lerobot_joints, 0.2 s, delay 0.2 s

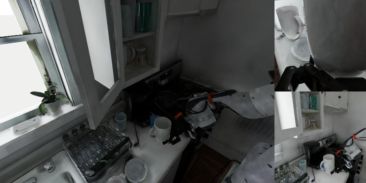R joints 3 -18 -1 -160 94 120 41, 417 204 175, 32 88 -34, 94 -35 -1, 79. Camera 100 621 855, 66 -50 -56, -60 -80 0
{"j1.pos": 3.3, "j2.pos": -17.6, "j3.pos": -0.9, "j4.pos": -160.0, "j5.pos": 94.0, "j6.pos": 120.3, "j7.pos": 40.9, "grip.pos": 90}

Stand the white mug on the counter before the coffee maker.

{"j1.pos": 4.0, "j2.pos": -5.6, "j3.pos": -1.1, "j4.pos": -159.5, "j5.pos": 102.2, "j6.pos": 117.1, "j7.pos": 26.6, "grip.pos": 45}
